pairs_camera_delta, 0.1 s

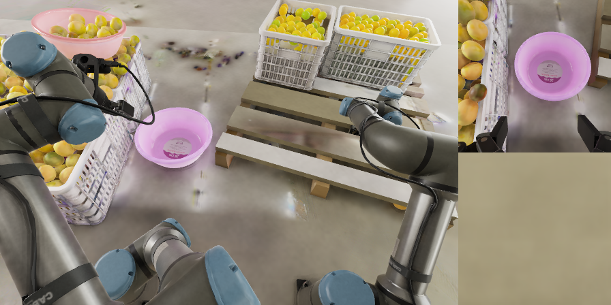R 650 -45 1186, -2 63 77, 94 28 -20, 57. L -334 -106 689, 1 17 99, 100 6 -2, 88. Camera 911, 2 -63 -78

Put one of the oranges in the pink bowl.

R: position x=+0 y=-4 z=-5 rotation rx=+0.0 ry=+0.1 rz=-0.1 grip=-39
